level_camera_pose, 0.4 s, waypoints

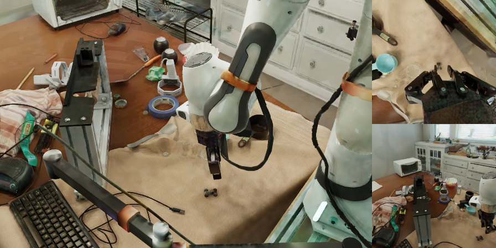R 84 850 791, 17 98 -8, -3 -7 -100, 38. Camera 948, 0 65 76, 100 0 0
R521712448517598492497493400038

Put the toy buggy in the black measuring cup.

R517733447516598494503493400039
